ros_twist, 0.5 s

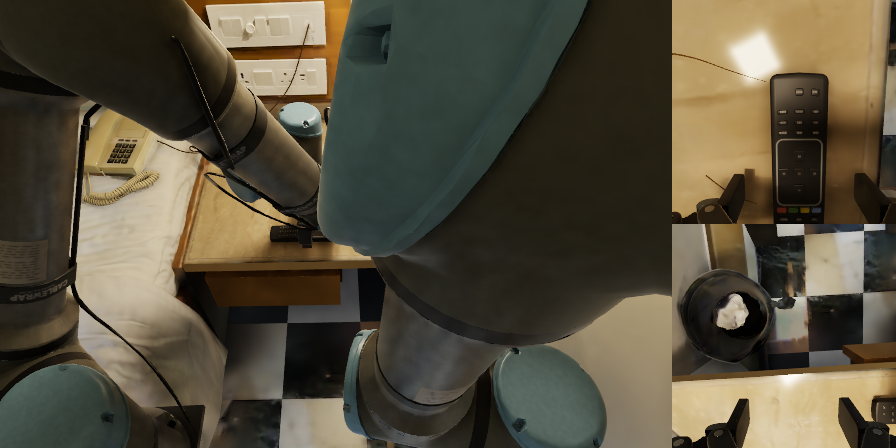R 367 -204 160, 0 1 -100, 8 100 1, 73. L 477 16 17, 0 1 -100, -100 3 0, 87. Camera -131 -32 762, 64 -2 -76, -5 -100 -2

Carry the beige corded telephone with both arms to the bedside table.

right_twist: {linear: {x: 0.015, y: 0.021, z: 0.000}, angular: {x: 0.02, y: 0.00, z: 0.00}}
right_gripper: {position: 0.074}
left_twist: {linear: {x: 0.003, y: 0.010, z: 0.085}, angular: {x: 0.00, y: 0.00, z: 0.00}}
left_gripper: {position: 0.087}
